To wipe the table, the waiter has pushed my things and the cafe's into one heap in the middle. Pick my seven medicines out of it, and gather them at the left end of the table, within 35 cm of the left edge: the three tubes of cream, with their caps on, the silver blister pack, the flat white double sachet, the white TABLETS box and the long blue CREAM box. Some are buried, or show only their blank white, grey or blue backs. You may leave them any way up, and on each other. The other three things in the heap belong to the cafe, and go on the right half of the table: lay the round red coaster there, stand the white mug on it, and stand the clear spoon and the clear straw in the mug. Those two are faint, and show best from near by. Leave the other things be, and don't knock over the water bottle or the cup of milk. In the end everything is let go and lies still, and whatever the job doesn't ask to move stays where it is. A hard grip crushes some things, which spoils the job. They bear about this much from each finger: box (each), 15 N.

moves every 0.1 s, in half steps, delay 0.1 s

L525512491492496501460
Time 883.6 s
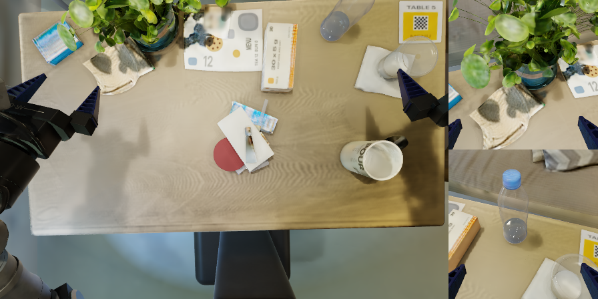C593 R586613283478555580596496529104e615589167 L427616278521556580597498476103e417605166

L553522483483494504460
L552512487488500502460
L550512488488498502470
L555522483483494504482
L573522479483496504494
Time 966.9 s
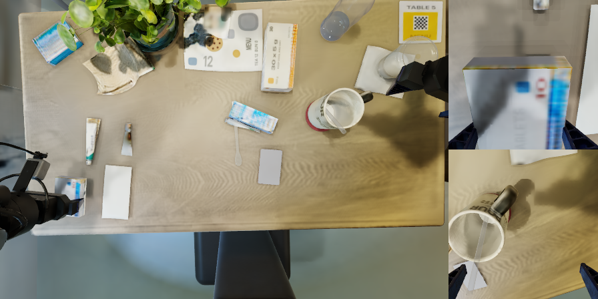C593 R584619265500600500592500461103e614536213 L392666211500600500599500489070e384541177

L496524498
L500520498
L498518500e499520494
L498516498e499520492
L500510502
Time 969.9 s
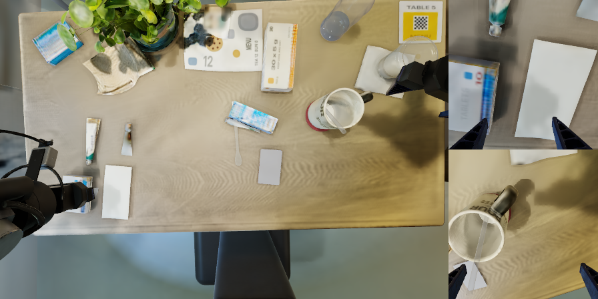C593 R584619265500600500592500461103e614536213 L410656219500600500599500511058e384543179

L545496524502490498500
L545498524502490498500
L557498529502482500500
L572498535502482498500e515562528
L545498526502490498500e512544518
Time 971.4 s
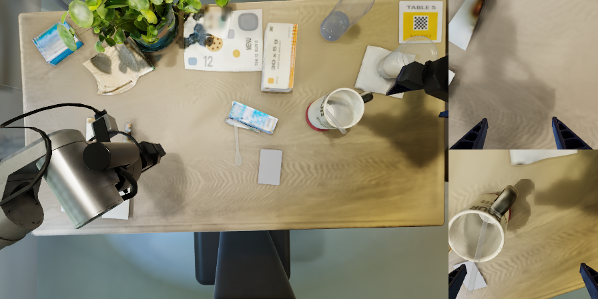C593 R584619265500600500592500461103e614536213 L451656237499600503586499551058e399572200

L570496533502482498500
L541496525502488498500
L542500521500488500500
L555500527500482502500
L566498533502482500500
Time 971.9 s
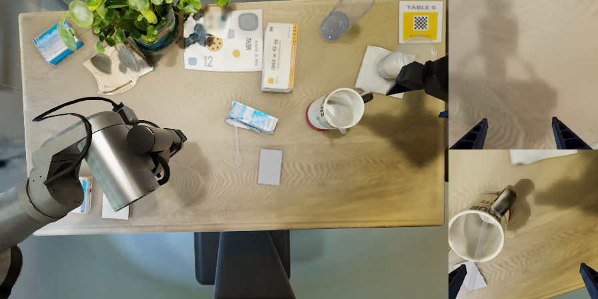C593 R584619265500600500592500461103e614536213 L464656244498600503578499563058e410579208

L540498521502490500500
L540500519500490500500
L553500527500482500500e550498535
L567498531502480500500e559496540
L540498521502488502500
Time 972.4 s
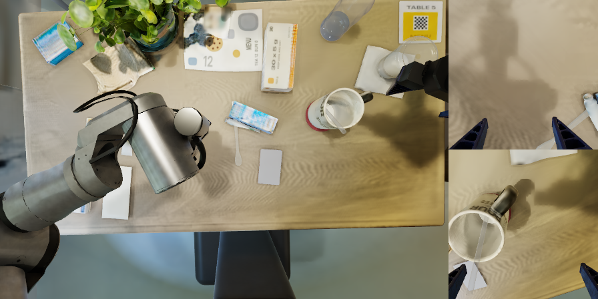C593 R584619265500600500592500461103e614536213 L479656250498600504567498574058e422582216

L542500520500490502500
L553500527500484502500
L567498531500482500500
L538500521500486500500
L540500519500486500500
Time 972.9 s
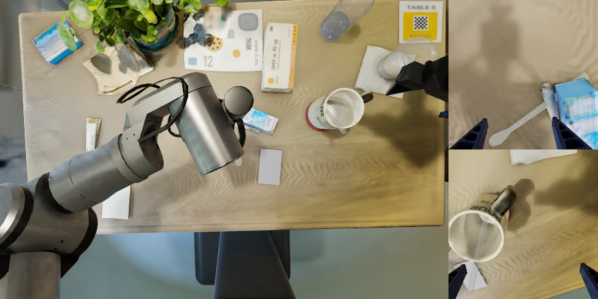C593 R584619265500600500592500461103e614536213 L492656256497600504557499582058e437582222

L553500527502484500500e556482521
L557496528502486500500e560478522
L539498523500488502500
L534500517500488500500
L528498514500490500500
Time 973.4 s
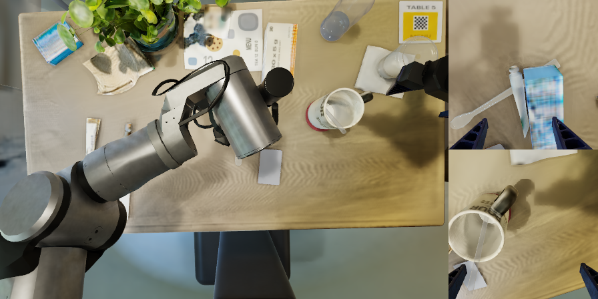C593 R584619265500600500592500461103e614536213 L504656261496600504546498589058e449580226

L523498511500494500500
L519496510500494500500
L515498510e517482508
L515498508502496500500e515482510
L509498507502496502500
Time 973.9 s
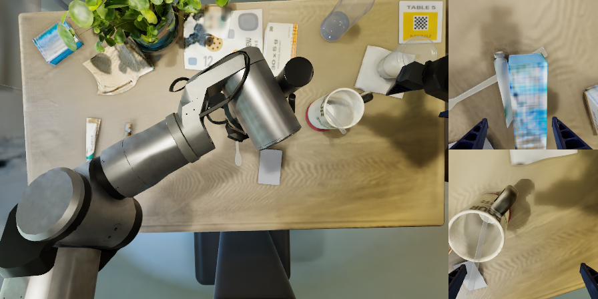C593 R584619265500600500592500461103e614536213 L509656264496600504541498591058e456577227

L511498506
L513498506500496500500
L512498504
L508498503
hold
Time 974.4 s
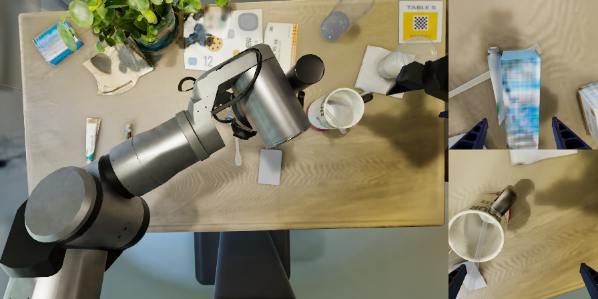C593 R584619265500600500592500461103e614536213 L511656265495600504539498592058e459576227

hold
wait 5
L502524500502500498500
L504550501504500499500
L497558496
L494550497
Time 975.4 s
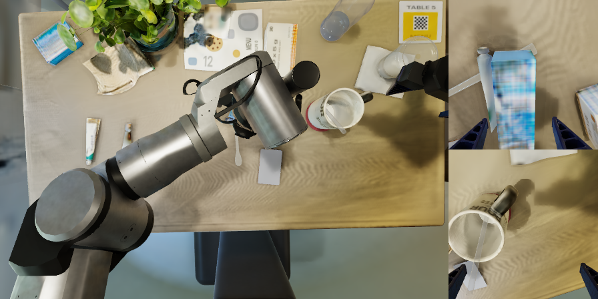C593 R584619265500600500592500461103e614536213 L512662266496600506539496592058e460578226

L494536499
L494526497
L496512499500500502494
L496506498500500502494
L498502498500500500488
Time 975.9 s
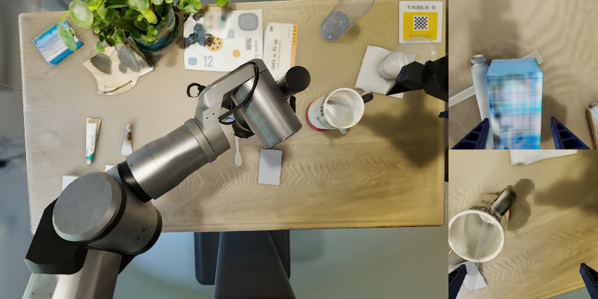C593 R584619265500600500592500461103e614536213 L512668266496600506538496592054e462580224

L498502500500500500488
L496502499500500500488
L496502499500500500493
L498502498500500500495
L498502498500500500495
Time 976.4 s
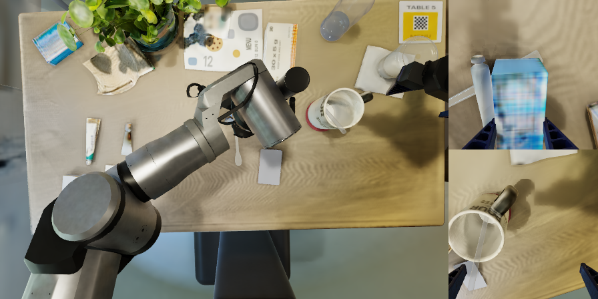C593 R584619265500600500592500461103e614536213 L512668266496600506539496592041e462580224

L498502500500500500495
L498492500500500500505
L500484500
L502468500
L504456501e488472517
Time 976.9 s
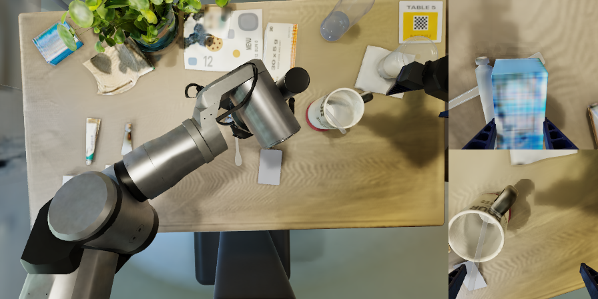C593 R584619265500600500592500461103e614536213 L511667265495600506539496592041e461580225

L505448505e486468518
L503446506
L504466502
L506486503
L502496500
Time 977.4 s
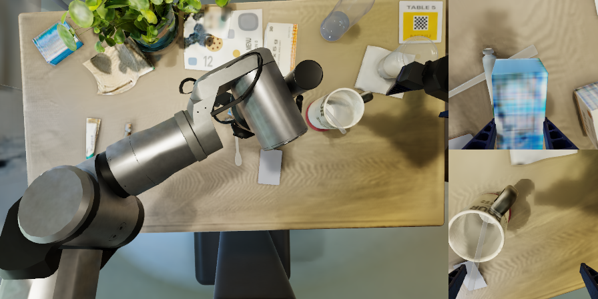C593 R584619265500600500592500461103e614536213 L511657265495600506539496592041e458575228

L502496500
L502496500
hold
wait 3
L472500498500508500500
L442500495500516500500
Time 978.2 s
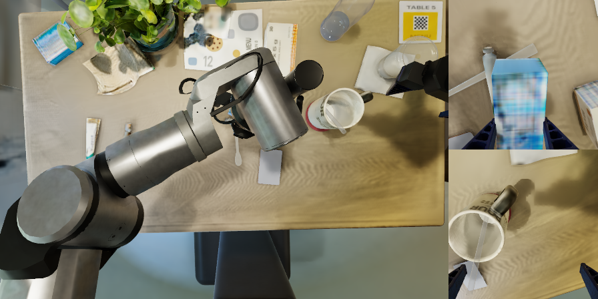C593 R584619265500600500592500461103e614536213 L511656265496600507540496592041e456575228

L450502494498512502500
L455502488498514500500
L441502488498518500500
L427504491498518500500
L461502493500512500500
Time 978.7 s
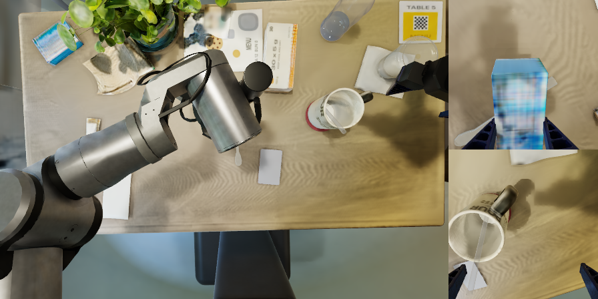C593 R584619265500600500592500461103e614536213 L495656264497600506552497585041e441575227

L459502493500512500500
L445502491498518500500
L427504491498518500500
L461500493500512498500e464508483
L459500493500510500500e466508482
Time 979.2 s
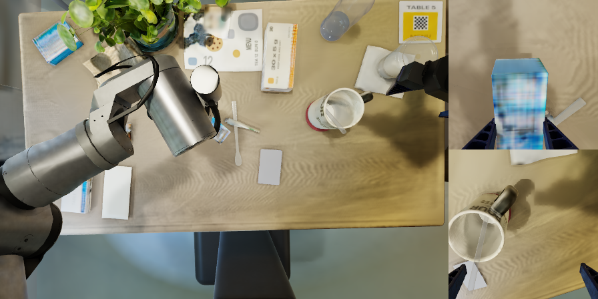C593 R584619265500600500592500461103e614536213 L481656262498600506563497577041e428573224

L447500489498516498500
L428502493498518500500
L460502495500510500500
L460502495500510500500
L444500493498518500500
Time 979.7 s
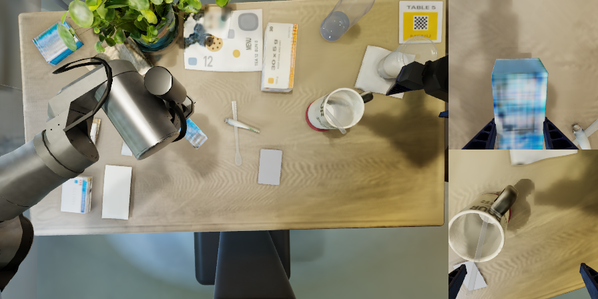C593 R584619265500600500592500461103e614536213 L468656261499600505573497569041e418572219

L427500491498516500500
L460500495500510498500
L458502495500510500500
L444500493500518500500
L425502490498518502500
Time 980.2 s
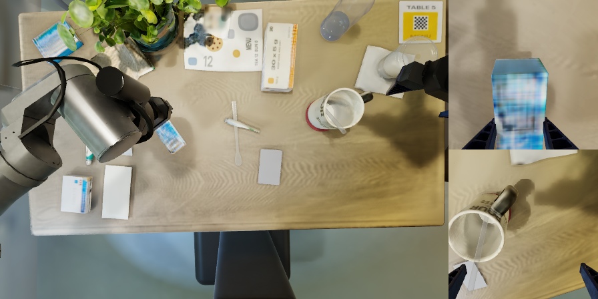C593 R584619265500600500592500461103e614536213 L454656259500600505582498558041e409569214

L461502493498510500500e480502479
L458502495500508500500e481502477
L442502493500516498500
L426500493498518500500
L458500497498510502500
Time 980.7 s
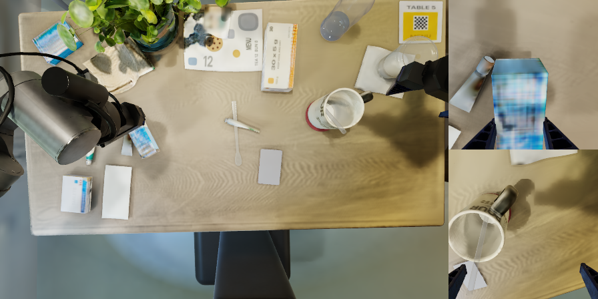C593 R584619265500600500592500461103e614536213 L439656257501600503589498545041e401566207

L456502496500508502500
L440502492500516500500
L423502490498516502500
L456502496500508500500
L456502496500508500500
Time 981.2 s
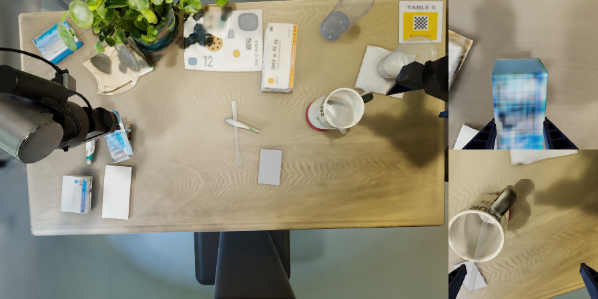C593 R584619265500600500592500461103e614536213 L425656256500600502594499534041e396563203

L442500493498516500500
L424500492500516502500
L454502496500510500500e490502483
L454502494498510500500e494504485
L442502493498516500500
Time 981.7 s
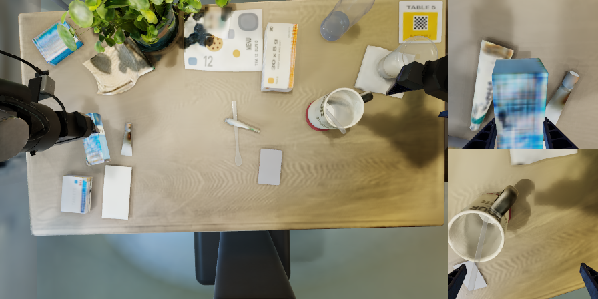C593 R584619265500600500592500461103e614536213 L412656254501600502598499521041e393561198

L424500492500514502500
L454502496500508502500
L454502494500508502500
L440504492500516500500
L423504490500516502500
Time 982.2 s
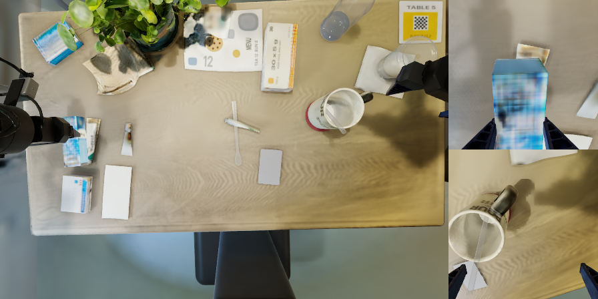C593 R584619265500600500592500461103e614536213 L398656253501600501600499507041e392560196

L454504494500508502500
L464516495498506500500
L464528497498510500500
L462530497500506502500
L471526494500506502500
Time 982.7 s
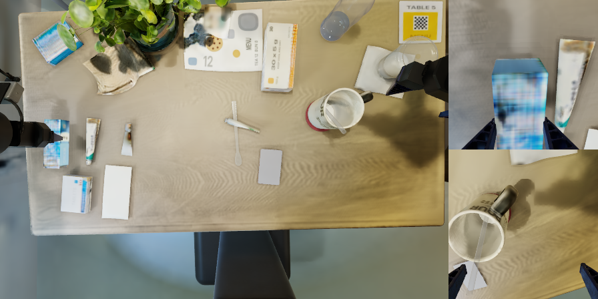C593 R584619265500600500592500461103e614536213 L386660252500600501600500497041e392561196

L483526494
L493524495
L499522496
L497518496
L499518496
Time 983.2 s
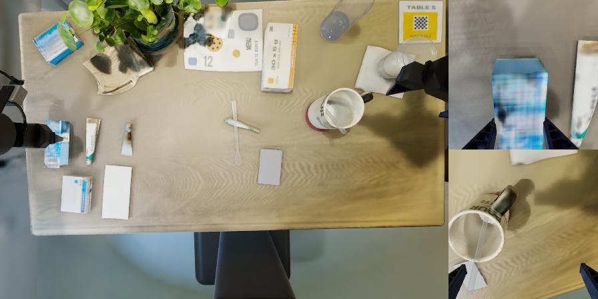C593 R584619265500600500592500461103e614536213 L383665251500600501600500495041e394565197

L496512498
L499512496
L498512498
L498514498
L496510498500500500517
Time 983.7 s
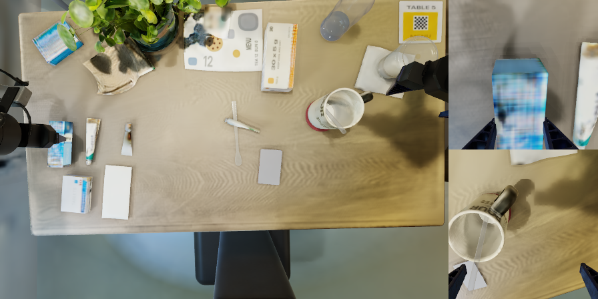C593 R584619265500600500592500461103e614536213 L383668251500600500600500495041e394566197

L498506498500500500517
L499504496500500500510
L500502498
hold
hold
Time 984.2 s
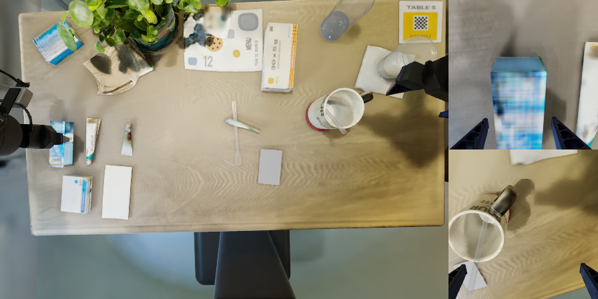C593 R584619265500600500592500461103e614536213 L383669251500600501600500495057e394566197

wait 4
L498466498
L498432498
L531426496
L570436491
L582468488502506498520
L574494489502506500520
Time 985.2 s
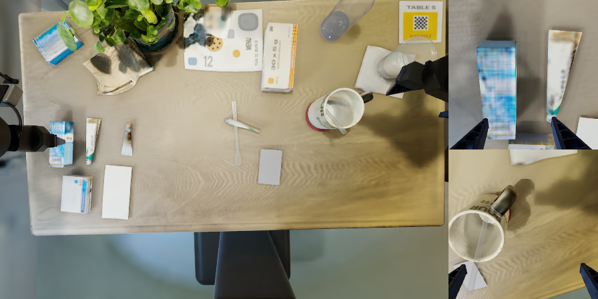C593 R584619265500600500592500461103e614536213 L391654250500600501600500496061e390557193

L572506485502504500511
L546504490
L546504490
L558506489502500500500
L574506487e502520498
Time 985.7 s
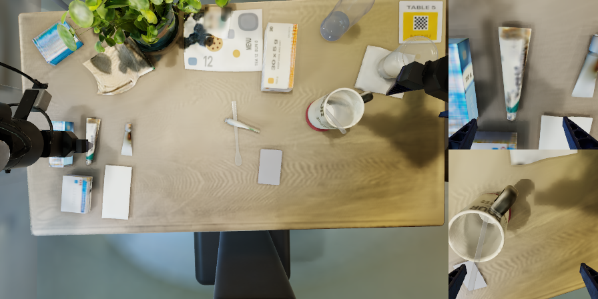C593 R584619265500600500592500461103e614536213 L406654247499600503600501495077e389556192

L550504490e502518496
L549504492502502498500
L560504492
L576506488502504498500
L547504492
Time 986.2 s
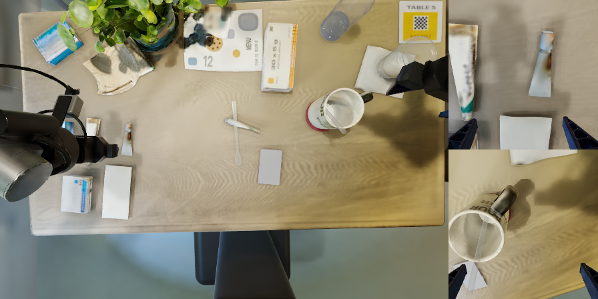C593 R584619265500600500592500461103e614536213 L422656245500600505600501495077e391561193

L547504492502502498500
L560506490
L574506487502504498500
L545502492
L547504492
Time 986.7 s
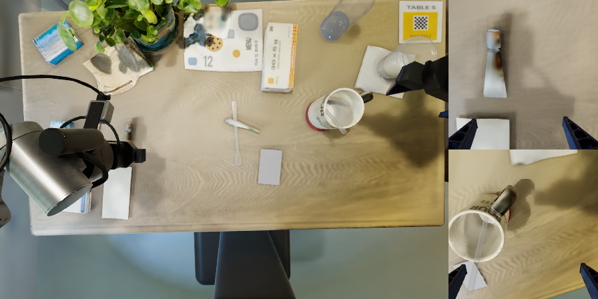C593 R584619265500600500592500461103e614536213 L436657242500600507600500494077e394566196

L560506492502500500500e523540513
L574506487504502499500e528544514
L547502492
L548502490
L560504492502500500500
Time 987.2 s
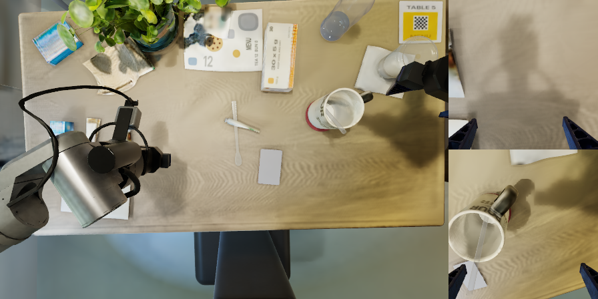C593 R584619265500600500592500461103e614536213 L450658240500600509600500494077e399573200

L574506487
L545504492502502500500
L545504494
L560504492504502501500
L572506489
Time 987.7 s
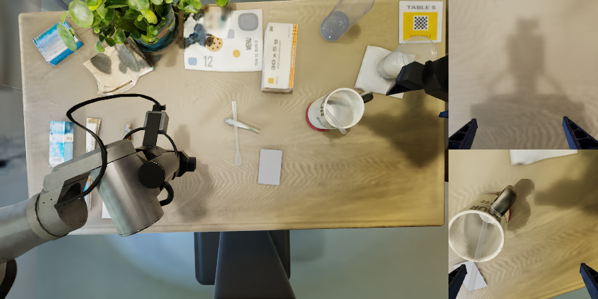C593 R584619265500600500592500461103e614536213 L465659238500599511600500494077e407580205

L545504492
L543504493
L558506491504500501500
L572506487
L543504491
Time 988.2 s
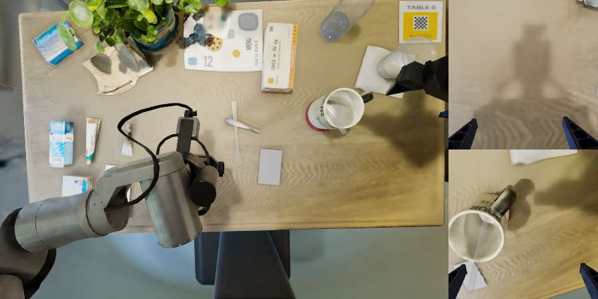C593 R584619265500600500592500461103e614536213 L481660236501599514600500493077e418586210

L543504495
L557506493504500501500
L570506489e559506526
L541504491e537494523
L543504495
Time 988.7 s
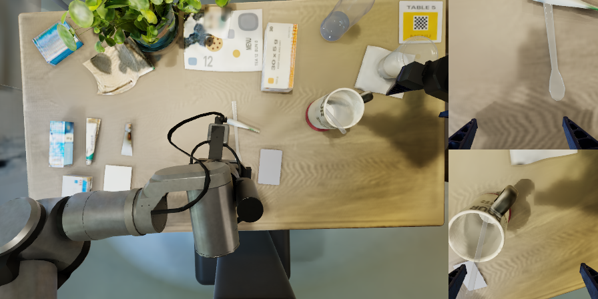C593 R584619265500600500592500461103e614536213 L495661233502599515600499492077e431590214

L560506492504500501500
L570506491
L541506493e542494516
L541506495e542488518
L553506495504502502500
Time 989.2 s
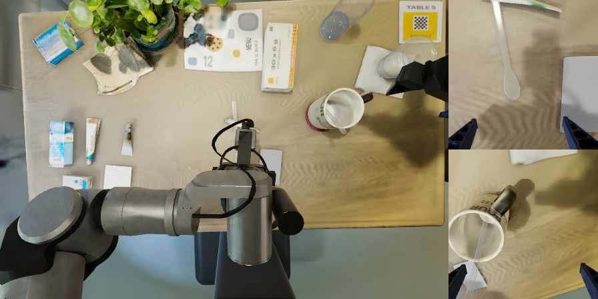C593 R584619265500600500592500461103e614536213 L508663231502598517600500492077e443591217

L560504492
L543504493
L535504496502498500500
L527504497e528480516
L523504497e524474519
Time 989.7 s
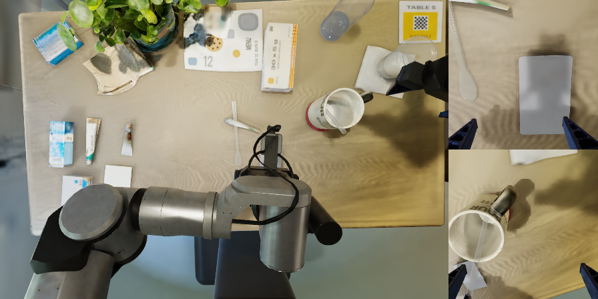C593 R584619265500600500592500461103e614536213 L521664229502598519600500492077e455590218

L518502504
L514502498502502500500
L512502498
L512502498e515484510
L512500500e515480512
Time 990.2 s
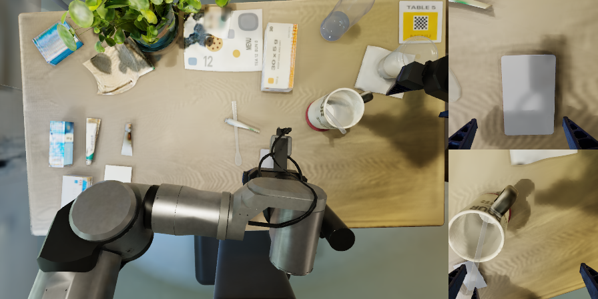C593 R584619265500600500592500461103e614536213 L525664229502598520600500492077e460587220

L510500503
L508502499
L504502499
hold
hold
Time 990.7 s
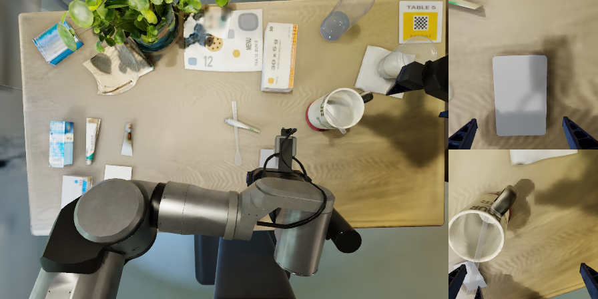C593 R584619265500600500592500461103e614536213 L527664229502598520600500491077e462585221

hold
L500506500
L500510500
L500512500
L500514498
L498514498
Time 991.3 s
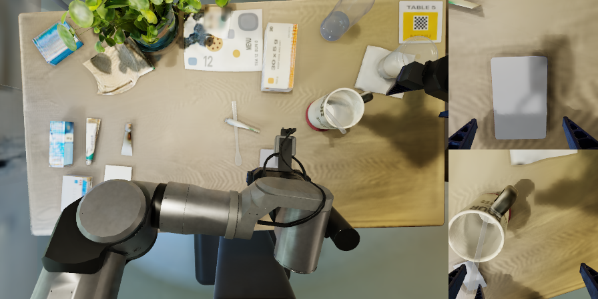C593 R584619265500600500592500461103e614536213 L528666229502598520600500491077e463586221

L498514498e503494504
L500514498e505492505
L498512502
L498512500
L500512500
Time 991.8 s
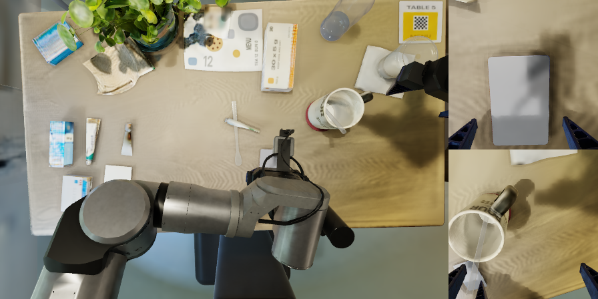C593 R584619265500600500592500461103e614536213 L527669228502598520600500491077e463585221

L500514498
L500514498
L498514500
L500514502
L500514502
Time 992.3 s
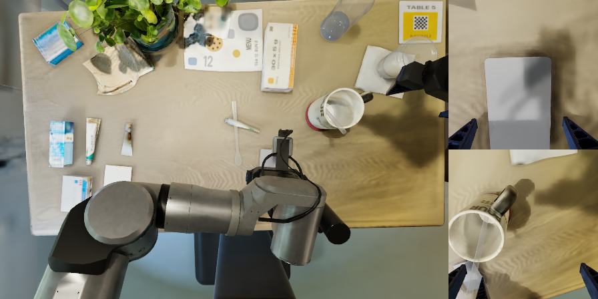C593 R584619265500600500592500461103e614536213 L528672228502598520600500491077e464586220

L500512500
L498512502
L500512502
L500510500e506494503
L500508500e505492505
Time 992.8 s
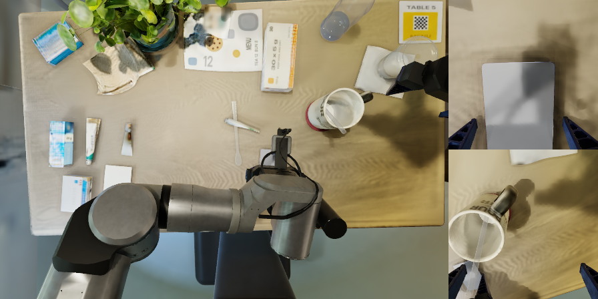C593 R584619265500600500592500461103e614536213 L528675229502598520600500492077e464587219

L498504504
L498506502
L500506500
L500506500
L500500500
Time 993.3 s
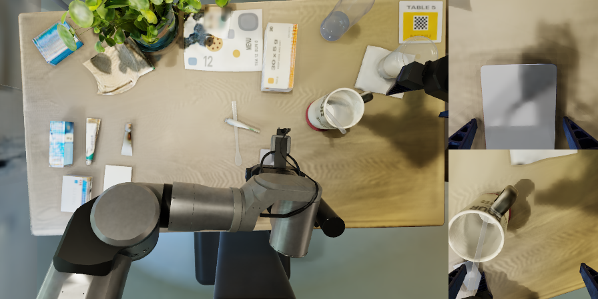C593 R584619265500600500592500461103e614536213 L527676229502598520600500491077e465586220

hold
L500498500
hold
L500502500
hold
L500502500500500500476
L500502500500500500476
L500500500500500500487
L498500500500500500495
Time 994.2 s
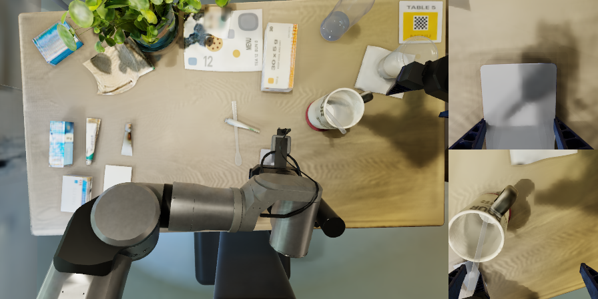C593 R584619265500600500592500461103e614536213 L528676229502598520600500491059e465586220

L498500500500500500494
L498500500500500500494
L500492500500500500505
L500484500
L502470500
L502460502
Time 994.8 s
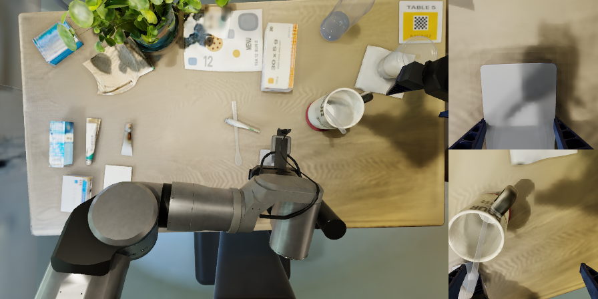C593 R584619265500600500592500461103e614536213 L527674229501598520600501491059e464586221

L504454502
L504450502
L504470501
L504490501
hold
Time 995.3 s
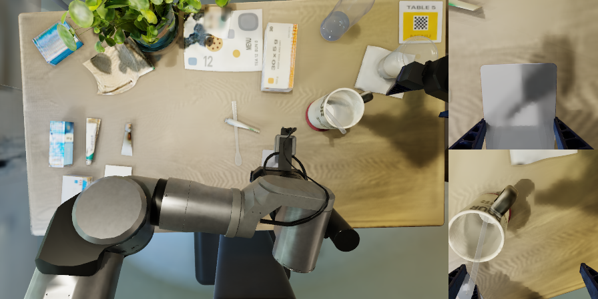C593 R584619265500600500592500461103e614536213 L527665229502598520600500491059e463582223

hold
L472488496
L443480491
L457486492
L457494488
L441498488
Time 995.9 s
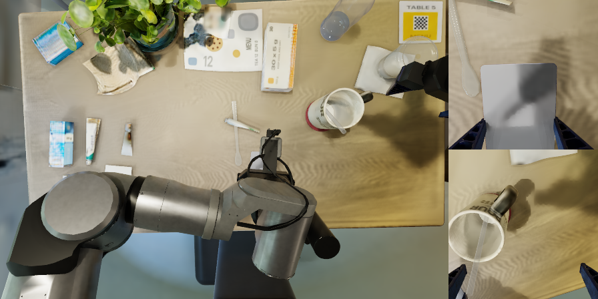C593 R584619265500600500592500461103e614536213 L518663228502598520600500491059e454581225

L429500487
L459500489
L457500488
L441500488
L429502485500502500500
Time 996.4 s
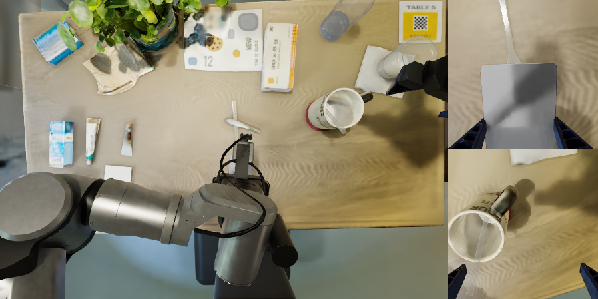C593 R584619265500600500592500461103e614536213 L504662226502598520600500492059e441580224

L459500487
L457502488e456504482
L443500489e439500476
L429500485
L461500491
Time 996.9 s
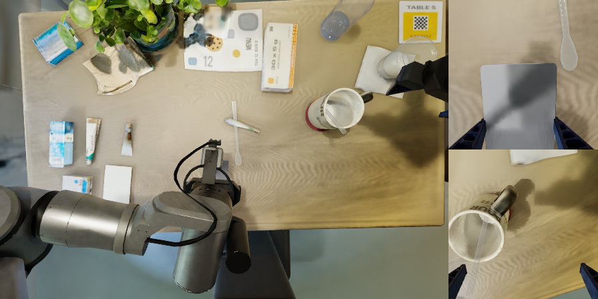C593 R584619265500600500592500461103e614536213 L488662224502598521600500491059e425578220

L459502489
L443500489
L427502485498502502500
L457500488
L457500488e458492468
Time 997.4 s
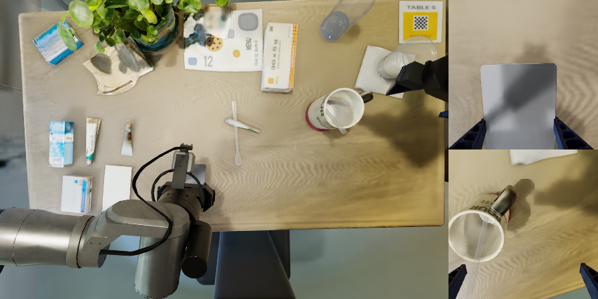C593 R584619265500600500592500461103e614536213 L474662221502598520600500490059e411573214

L443500489e443482454
L431502487
L461500493
L457500488
L443500489
